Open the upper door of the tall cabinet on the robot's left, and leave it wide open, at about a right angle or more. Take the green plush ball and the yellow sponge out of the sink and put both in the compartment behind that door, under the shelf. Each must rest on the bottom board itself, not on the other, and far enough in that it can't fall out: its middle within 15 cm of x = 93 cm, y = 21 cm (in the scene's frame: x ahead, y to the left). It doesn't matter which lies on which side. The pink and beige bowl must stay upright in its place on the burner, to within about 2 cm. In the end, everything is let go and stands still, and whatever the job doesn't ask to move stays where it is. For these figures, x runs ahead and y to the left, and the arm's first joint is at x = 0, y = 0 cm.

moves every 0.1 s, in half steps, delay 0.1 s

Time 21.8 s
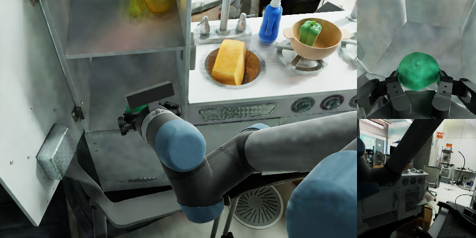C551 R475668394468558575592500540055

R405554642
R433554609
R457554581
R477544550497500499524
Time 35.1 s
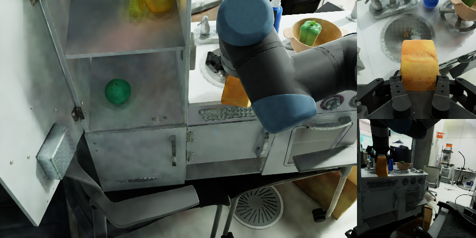C551 R532641391515584553597498476046

R378534374584486492490
R348550408579488492490
R326564439573488493490
R315574461569490494490
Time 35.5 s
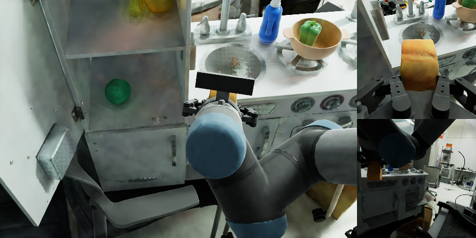C551 R519645376514559579598502482046

R313578496564490494490
R316580528561490495490
R346572578549492495490
R376564621539494498490
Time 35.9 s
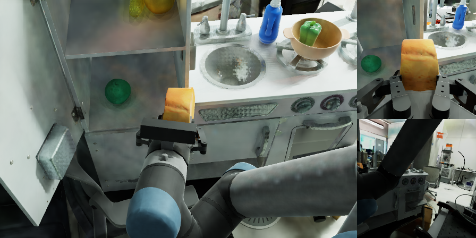C551 R496654375511535593599503488046

R416550659526496498490
R446538686515498499490
R468532686509500500490
R481532677
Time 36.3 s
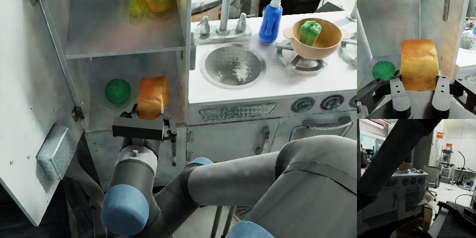C551 R484661389509523597599503490046

R491534638
R496538601
R499530564
R501520536
